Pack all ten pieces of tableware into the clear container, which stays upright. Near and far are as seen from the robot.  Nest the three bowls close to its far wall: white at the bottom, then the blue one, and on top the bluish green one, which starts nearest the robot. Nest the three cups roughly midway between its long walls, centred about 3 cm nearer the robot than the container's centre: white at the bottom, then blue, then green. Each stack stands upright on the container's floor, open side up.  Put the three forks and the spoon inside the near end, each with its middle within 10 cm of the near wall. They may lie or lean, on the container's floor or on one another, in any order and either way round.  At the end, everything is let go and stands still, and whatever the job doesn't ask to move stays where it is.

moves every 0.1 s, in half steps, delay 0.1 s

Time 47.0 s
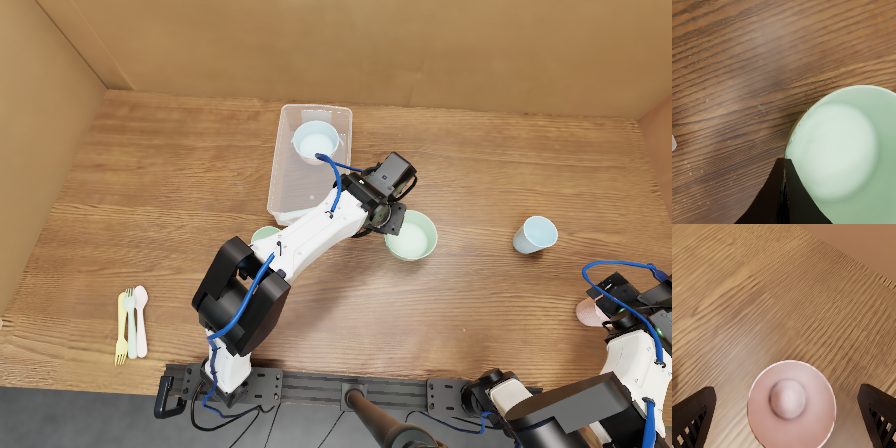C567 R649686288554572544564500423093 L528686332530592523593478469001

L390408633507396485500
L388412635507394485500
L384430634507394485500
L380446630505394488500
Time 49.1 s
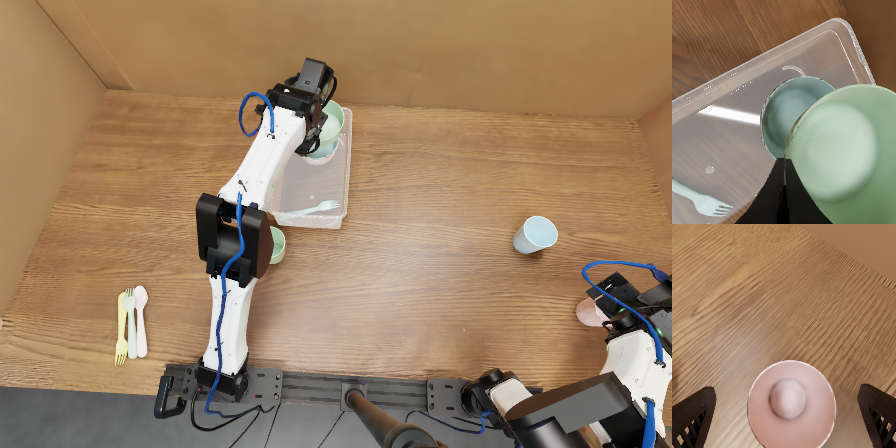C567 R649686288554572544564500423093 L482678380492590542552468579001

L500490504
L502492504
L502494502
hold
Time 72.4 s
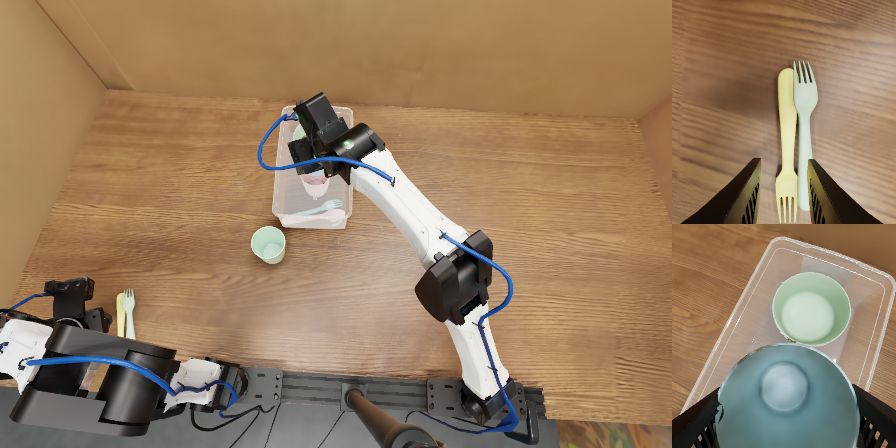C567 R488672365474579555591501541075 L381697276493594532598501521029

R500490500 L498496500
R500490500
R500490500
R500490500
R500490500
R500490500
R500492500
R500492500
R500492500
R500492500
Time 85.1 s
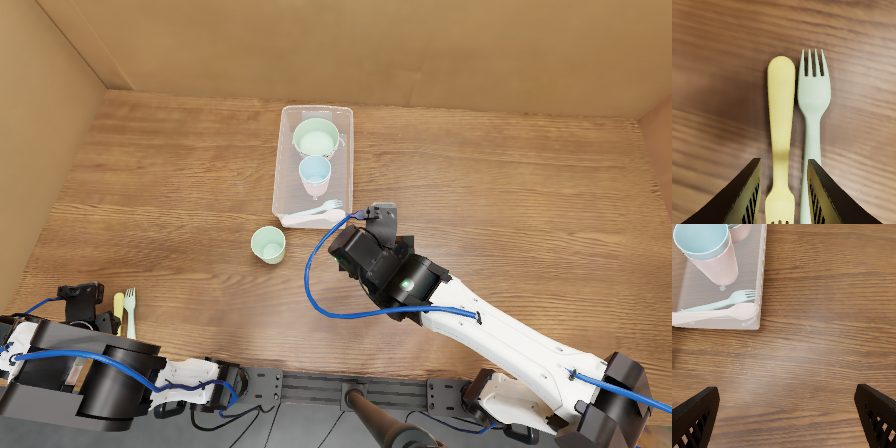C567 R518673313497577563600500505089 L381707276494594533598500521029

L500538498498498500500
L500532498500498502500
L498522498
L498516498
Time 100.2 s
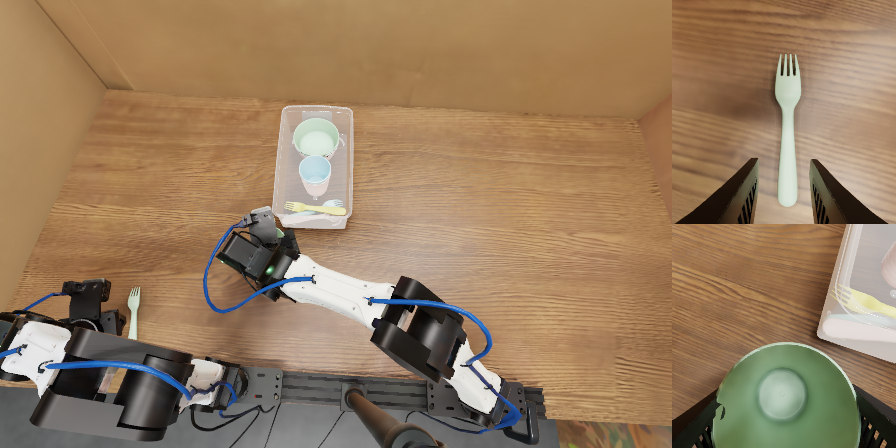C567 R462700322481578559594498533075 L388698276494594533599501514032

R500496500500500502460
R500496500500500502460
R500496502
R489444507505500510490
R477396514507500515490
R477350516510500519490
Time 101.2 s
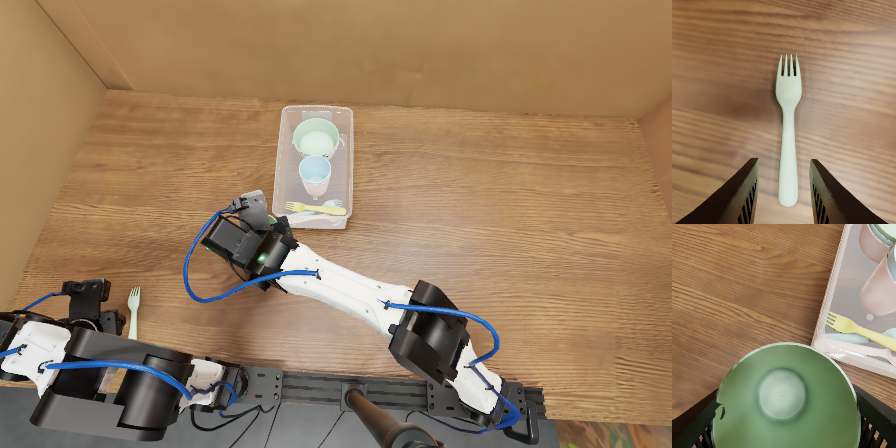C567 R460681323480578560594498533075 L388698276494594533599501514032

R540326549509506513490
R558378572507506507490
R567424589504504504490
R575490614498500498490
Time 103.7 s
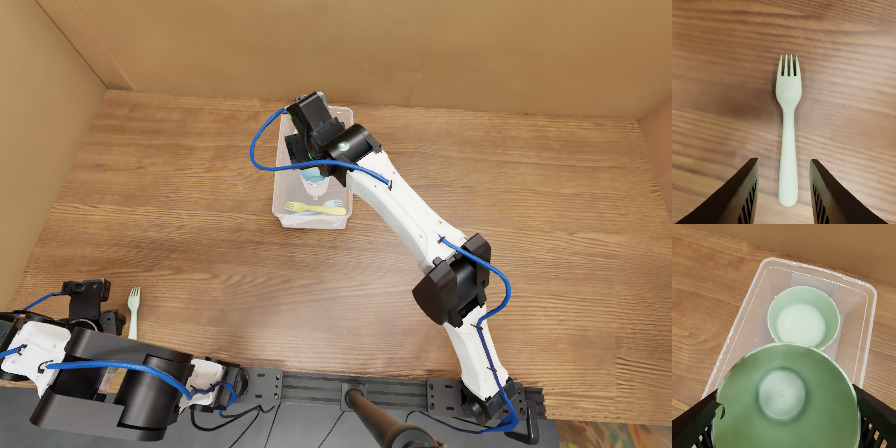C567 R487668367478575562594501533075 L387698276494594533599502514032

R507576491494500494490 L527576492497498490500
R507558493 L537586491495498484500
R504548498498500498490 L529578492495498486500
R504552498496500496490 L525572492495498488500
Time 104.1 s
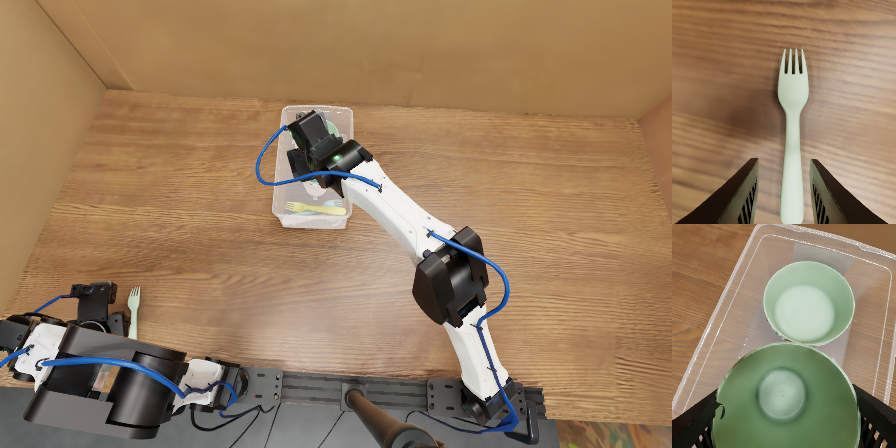C567 R487682367480578559594499533075 L387705276492594534599504515032

R502544500 L525564492497498488500
R502546500 L525560492497498488500
R504546500 L526552494497498490500
R504542498 L526546494497498490500
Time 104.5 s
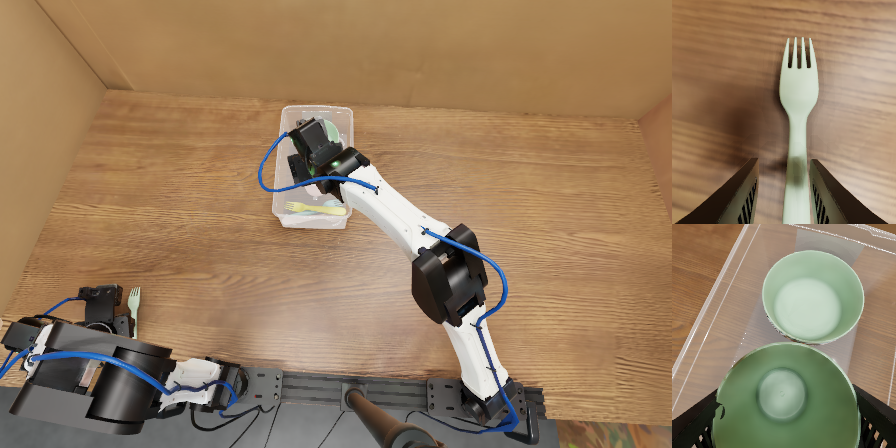C567 R487687367479578560594499533075 L386711276491594534599504515032

R504534500498502498490 L527538492497498490500
R504526500 L527536492495500488500
R504520498 L527532492495500488500
R504518498 L527532492495500488500
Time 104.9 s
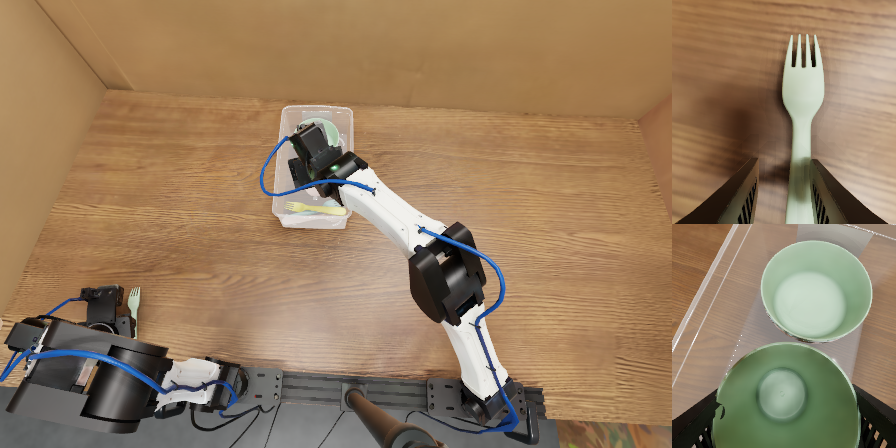C567 R487690367479578560594499533075 L386712277490593534599505515032

R504516500 L527532492495500488500
R504514500 L527532492495500488500
R504514500 L525530492495500490500
R504510500 L525530492495500490500
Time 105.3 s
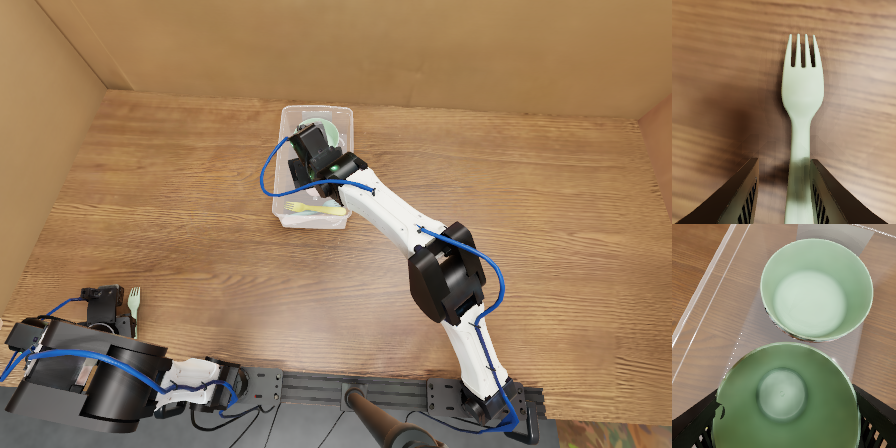C567 R487690367480578559594499533075 L386712277490593535599505515032

R504510500500502500516 L525528490495498490468
R502510500500502500516 L525528490495498490468
R498460506504502504514 L523528490495500490490
R491406515511502509500 L525528488493500489500
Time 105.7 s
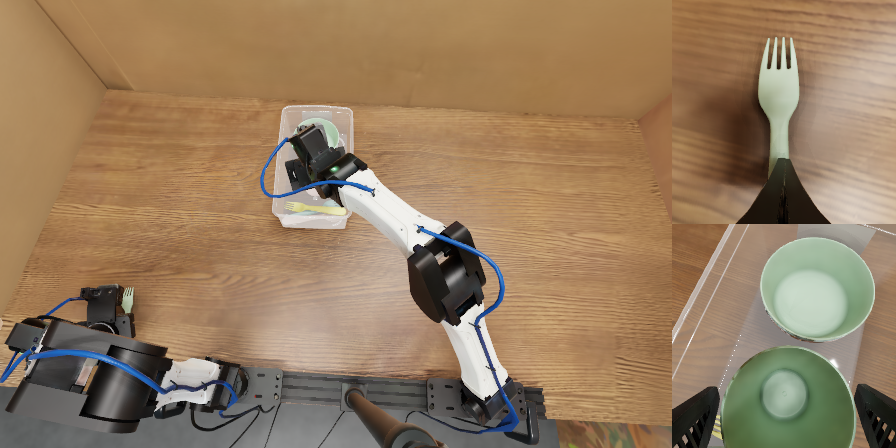C567 R487691367480578559594499533089 L386712277490593536599505515000

R499382508511502507500 L527528488493500489500
R508374499508502505500 L525528488493500489500
R542406475500504500500 L508494495494500498500
R566414467502508502500 L490460503497502508500
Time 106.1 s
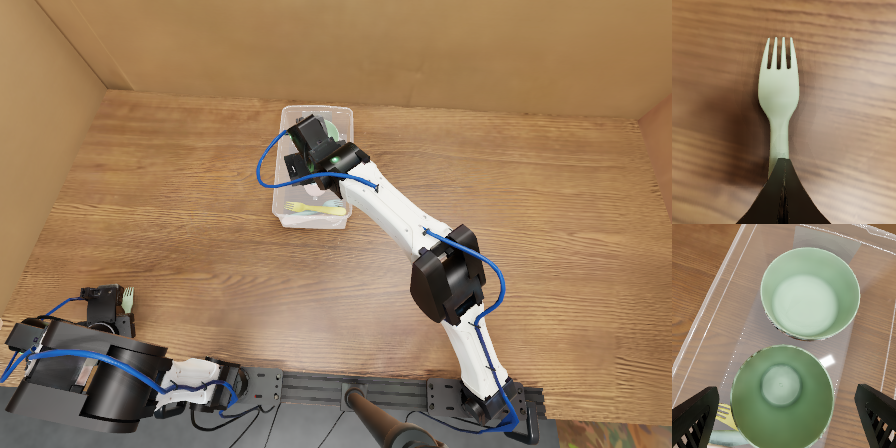C567 R488685366482580557594498533089 L386712277490593536599505515000

R589416457506512506500 L510426519497512510500
R602420450511516507500 L527396542497526512500
R616428449513520509500 L558382572499540514500
R626440442511524507500 L585388585497548512500
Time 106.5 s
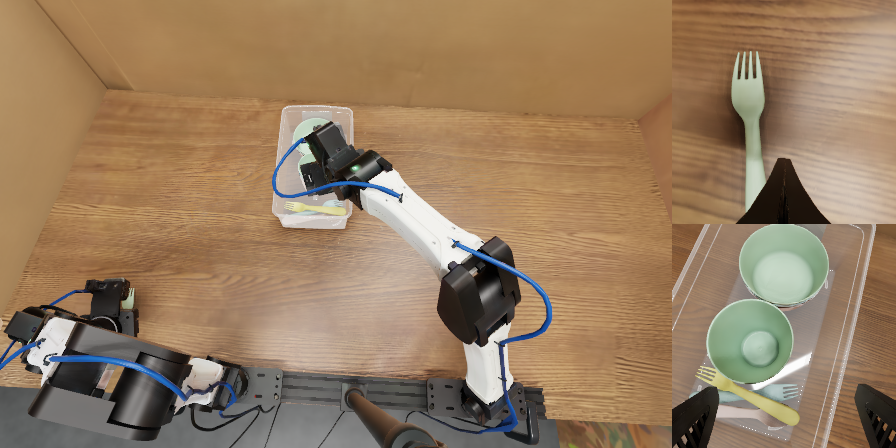C567 R499680356484581556595497531089 L393704280495594533600503507000

R637450437510526505500 L612406593495556508500
R641454435513530507500 L620418595495558508500
R633458437513528507500 L620428595495560508500
R622460440511524507500 L622432593495558510500
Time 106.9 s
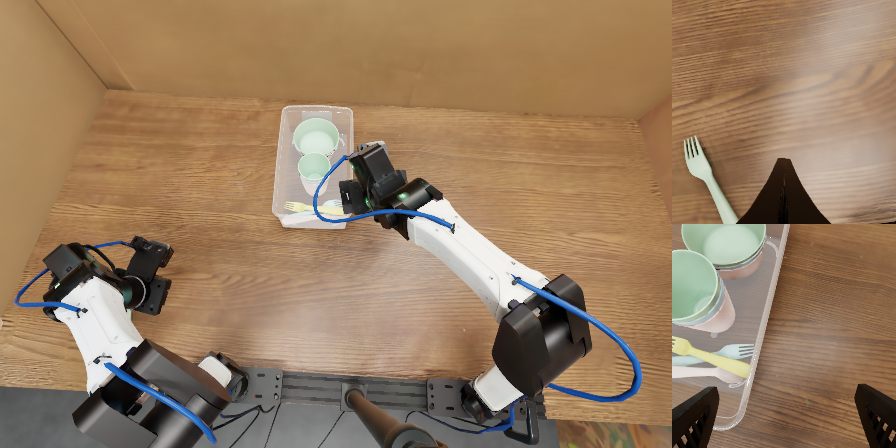C567 R520678344490581558598498520089 L415691294507596527595502470000

R589464459510516505500 L622442595493560511500
R562468475510510505500 L626450594491560511500
R533472489508506505500 L626458596489560511500
R520474496506504504500 L628458598491562513500
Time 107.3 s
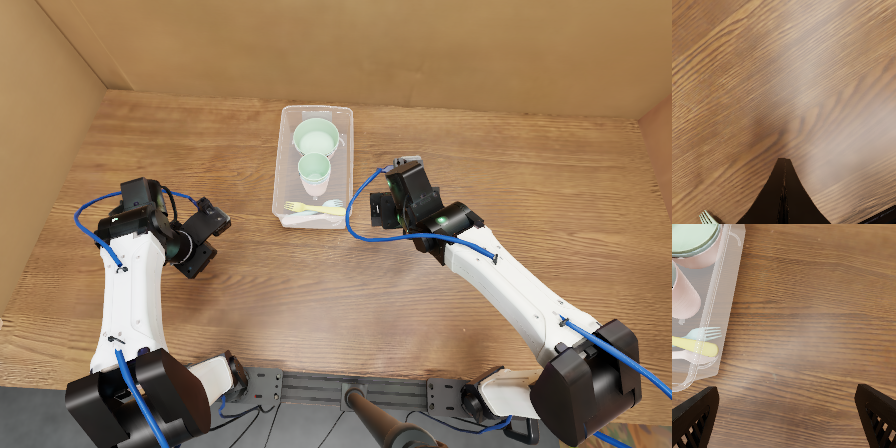C567 R533676337494580560599498513089 L438682309512598517576502435000

R512472499508502503500 L628458600497560514500
R510472499508502503500 L630458600501560516500
R510472499506502504500 L624464592501556514500
R510470501508502505500 L619468589503552514500
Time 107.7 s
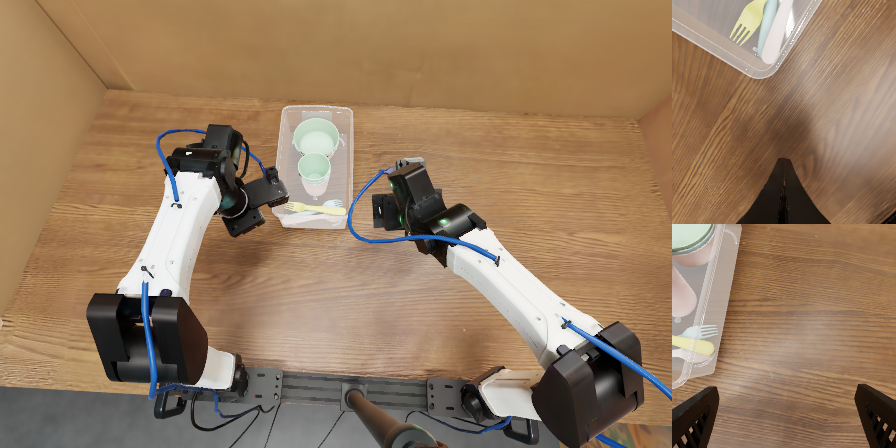C567 R534676337494580560599498512089 L461677326511599508547502412000

R508474501506502504500 L607480580503546512500
R506484500 L600488570501542510500
L580506552499536510500
L567520539499530508500
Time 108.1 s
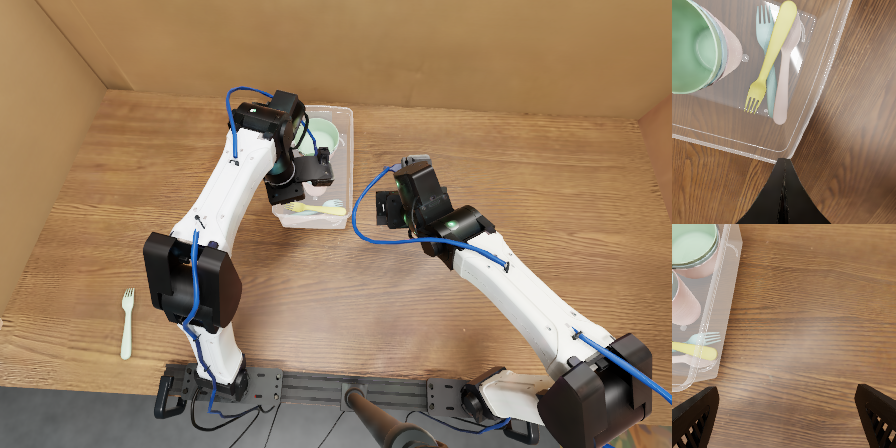C567 R535673337493578563599500511089 L479674338507600504524503403000

R498502500 L540524525500520506500
L520522520506512504500
L507510513506508502500
L504506506502506502500
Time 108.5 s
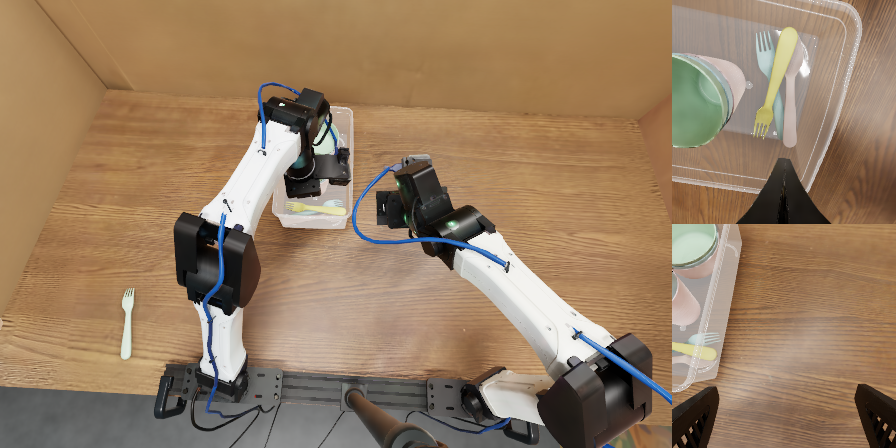C567 R535673337493578563599500511089 L485678343505600504516503401000

L502506496
L502506496
L502506496
L502506496
L502506496
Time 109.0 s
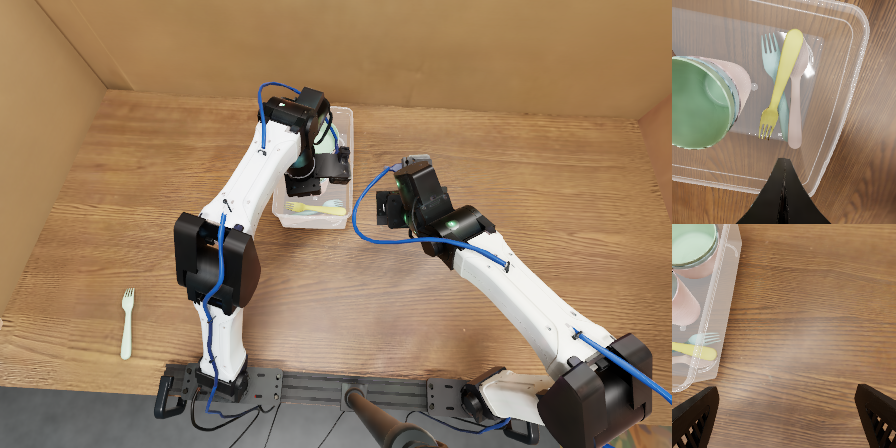C567 R535673337493578563599500511089 L485678343505600505515504401000

L502506496
L504506498
L502506498
L502504498
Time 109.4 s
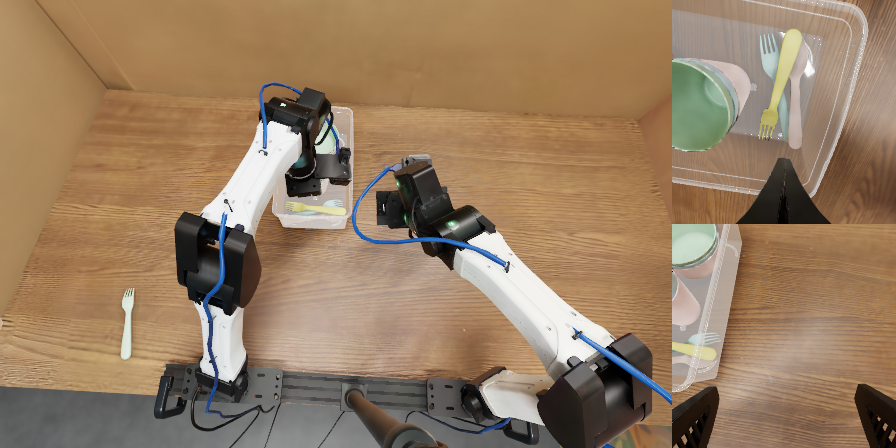C567 R535673337493578563599500511089 L485679343505600505514504401000

hold
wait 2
L481494489502496500533
L464488479502492498533
L443484464502486496519
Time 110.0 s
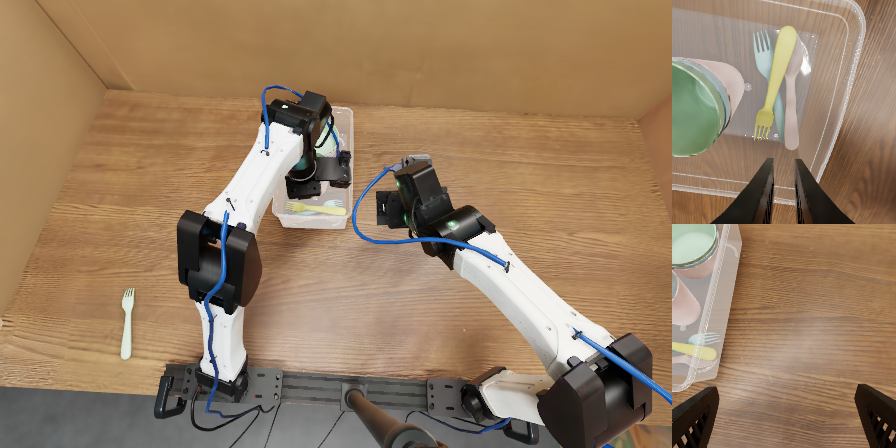C567 R535673337493578563599500511089 L485682341503600501513501401023

L429466466509480493500
L408462455513470491500
L397470444515462489500
L384480431513450487500
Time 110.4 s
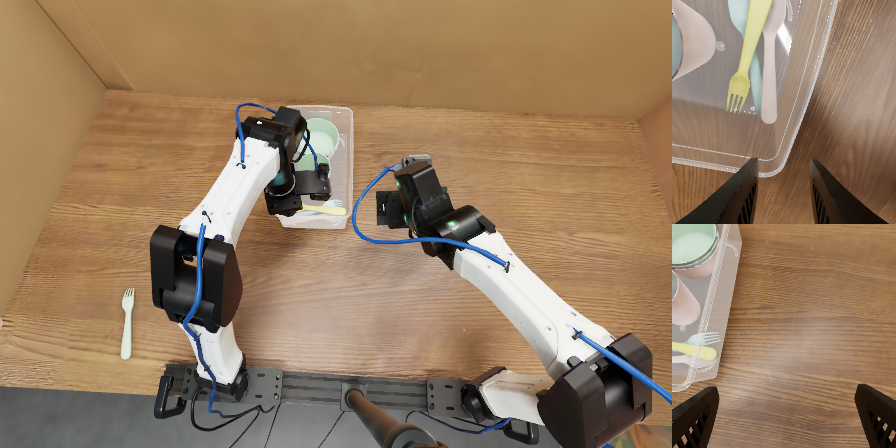C567 R535673337493578563599500511089 L473683333503600500523499403032

L378482428513440485500
L376484424515432485500
L376488424517426485500
L375490422519422484500
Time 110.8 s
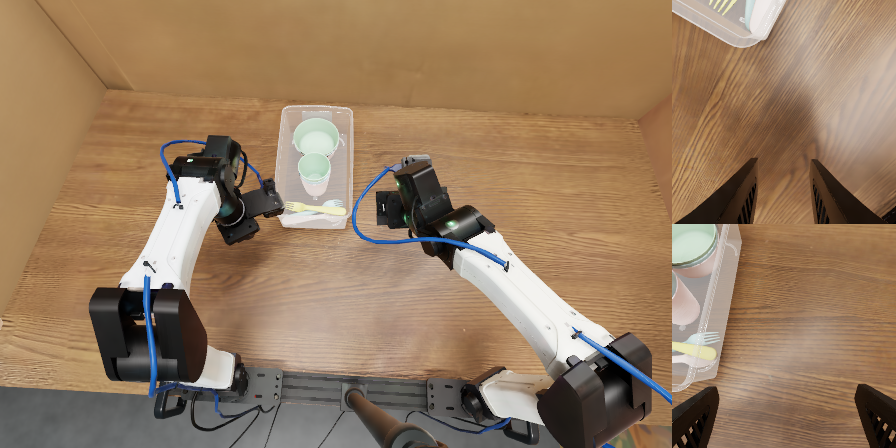C567 R535673337493578563599499511089 L451683319506600505552501415032

L375492422519420484500
L377492422519422486500
L379494421521422488500
L383498423521426490500
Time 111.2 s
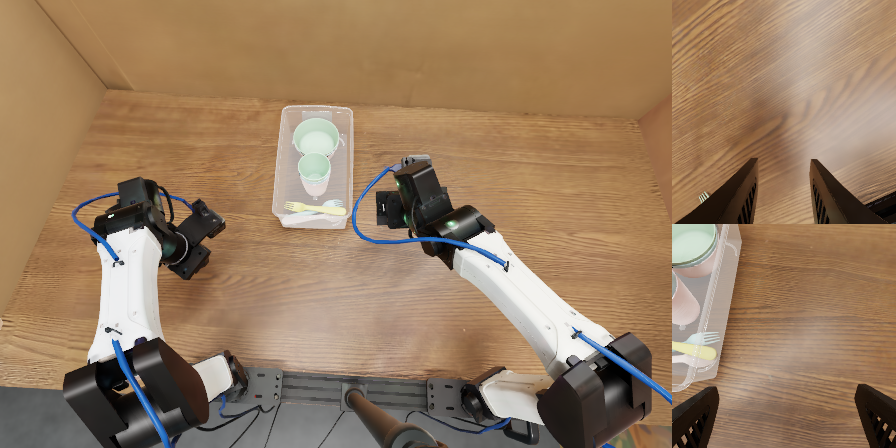C567 R535673337493578563599499511089 L428684304507599514585502447032

L383500423521430492500
L385506423519438492500
L383514423519444492500
L384518429520454496500
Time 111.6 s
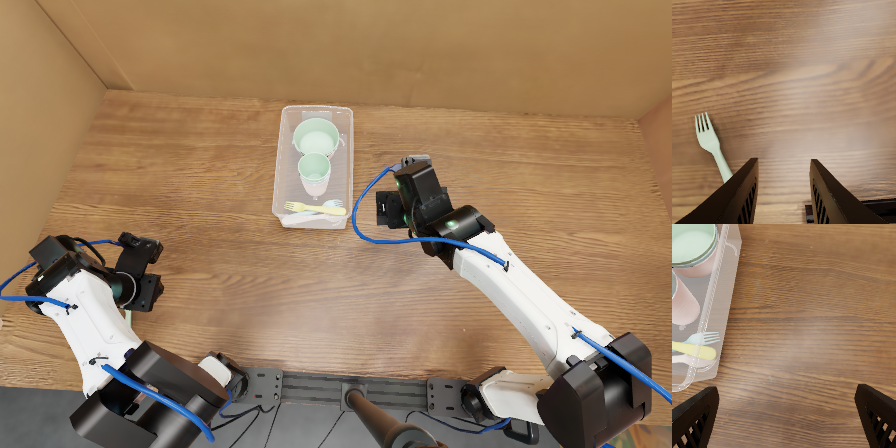C567 R535673337493578563599499511089 L407686289502597522599500488032

L384524433518460499500
L409534447518472501500
L427544462516480503500
L451532486515490507500
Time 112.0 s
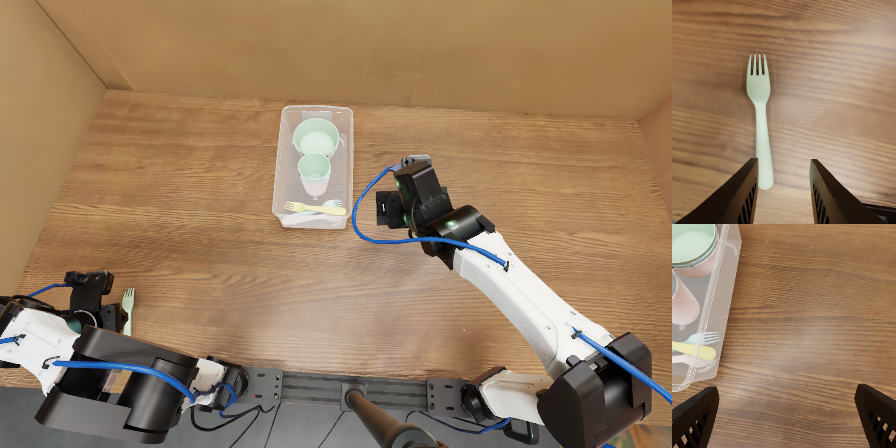C567 R535673337493578563599499511089 L389694276498596527599498512032

L474524498511496507500
L488508505508500505500
L492500503508500503500
L496496502508498501500
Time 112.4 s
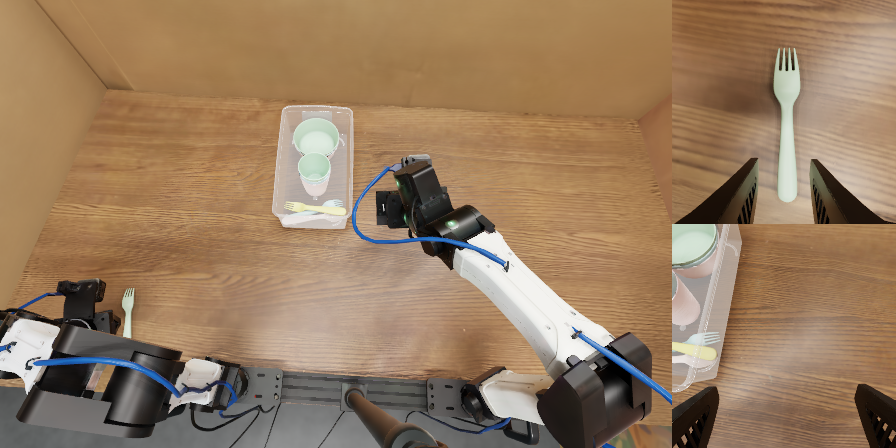C567 R535673337493578563599499511089 L385698275495595530599501514032

L496496502508498503500
L494496502506498504500
L494494500506498502500
L494492500506498502500
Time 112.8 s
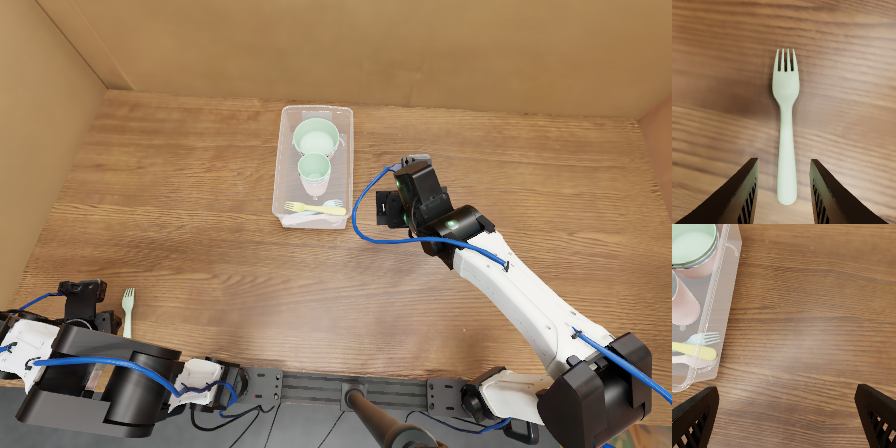C567 R535673337493578563599500511089 L385699275495595531599501514032

L496492502
L496494502
L496494502
L496496500
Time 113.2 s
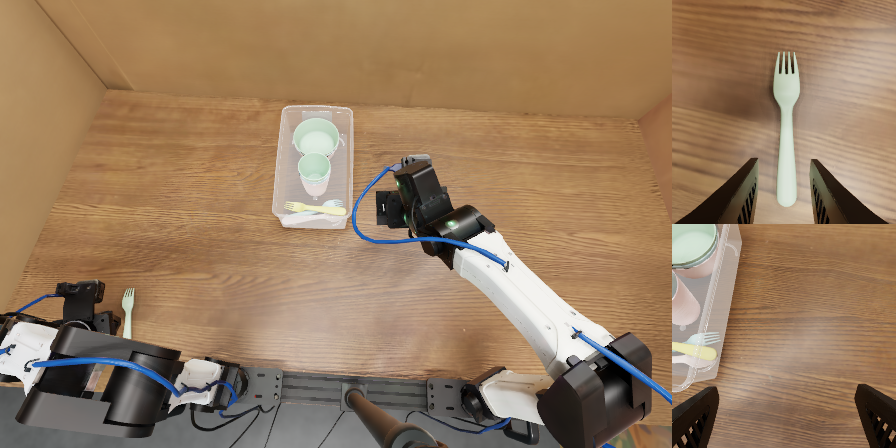C567 R535673337493578563599500511089 L385699275495594533599500515032

L496496500
L496496500
L498496500
L498496500
L498496500
L498496500
L498496500
L498496500
hold
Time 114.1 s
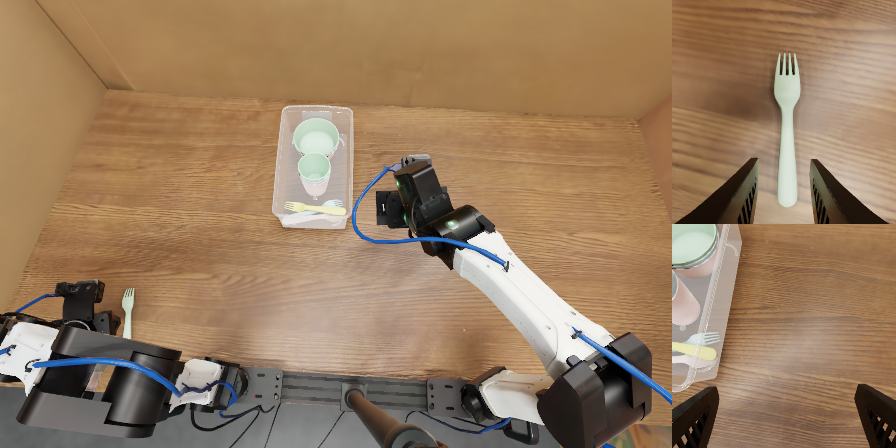C567 R535673337493578563599500511089 L385698276495594533599501515032

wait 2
L510528497498498496500
L522558494497498492500
L530574494497496488500
L531578491495496484500
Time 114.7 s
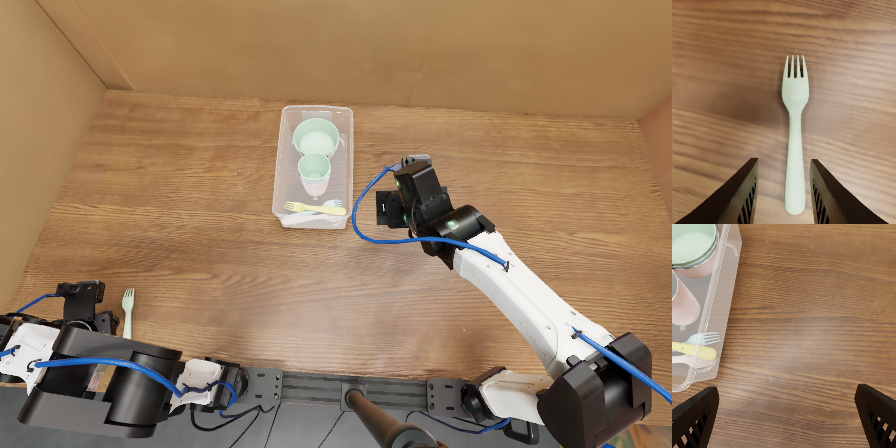C567 R535673337493578563599500511089 L384701276491594534599504515032

L524572494495496486500
L522566494495496488500
L522560494495498490500
L520556494495498490500
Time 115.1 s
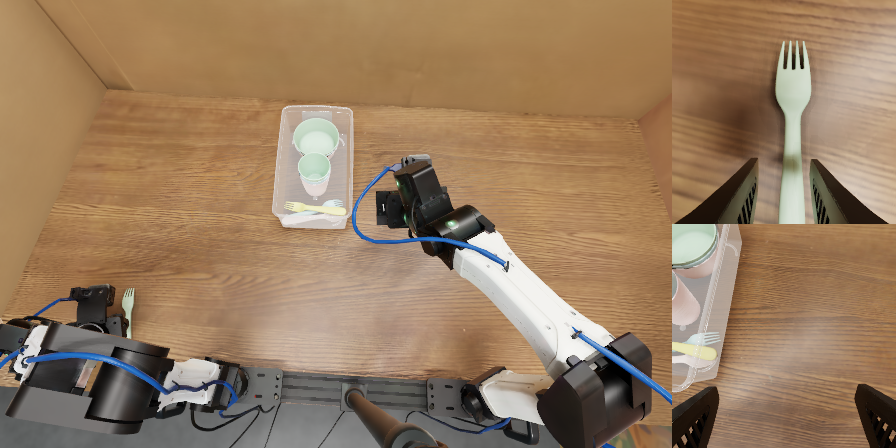C567 R535673337493578563599500511089 L384709276491594534599504516032

L520548494495498488500
L520542494495498488500
L522534494495498490500
L522530494495498490500
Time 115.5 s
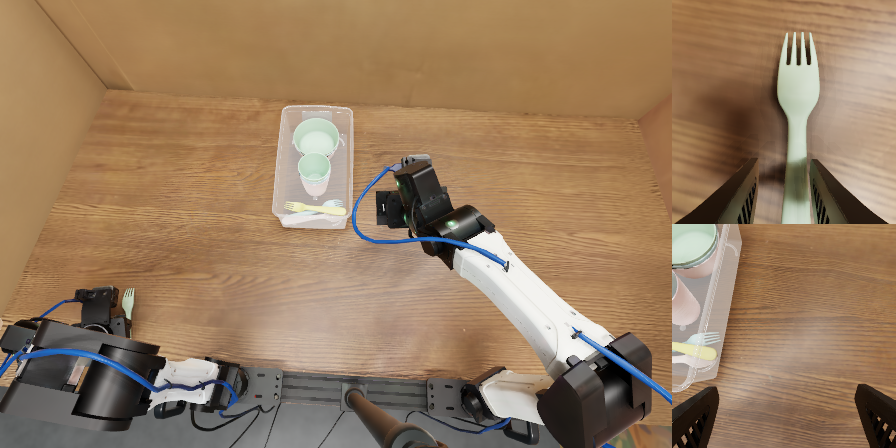C567 R535673337493578563599500511089 L383713276490593534599505516032

L520526494495498490500
L516522495495498490500
L518522495495498490500
L518522495495498490500
L518522495495498490500
L518522495495498490500
L518522495495498490500
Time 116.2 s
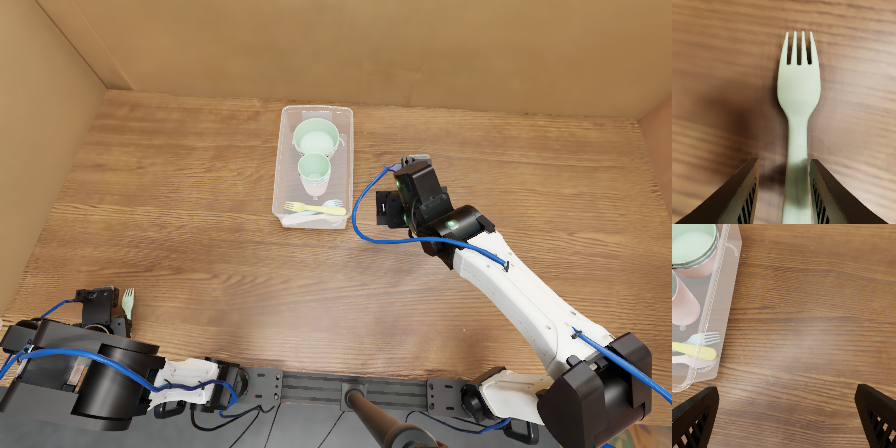C567 R535673337493578563599500511089 L383713276490593534599505516032

L516520495497498492500
L514514495498498494500
L512512495
L512512495
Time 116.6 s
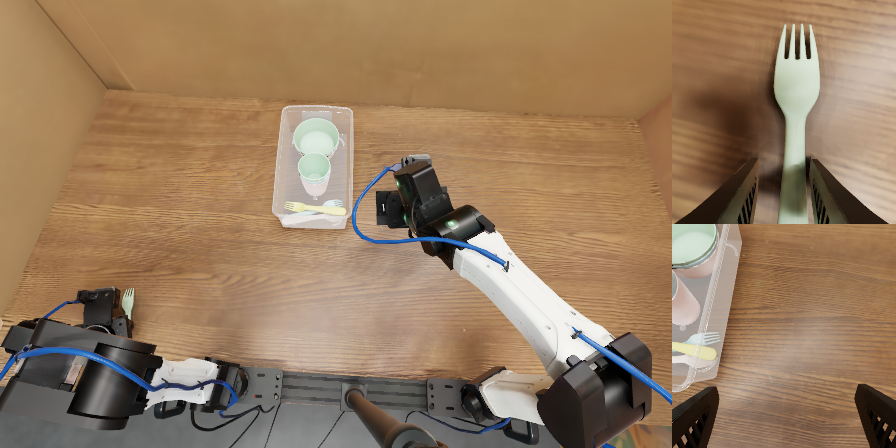C567 R535673337493578563599500511089 L384714276491594534598504517032

L508508495499500492500
L502506496499502490500
L502506498499502492468
L500506498500502494468
L496504496498502500487
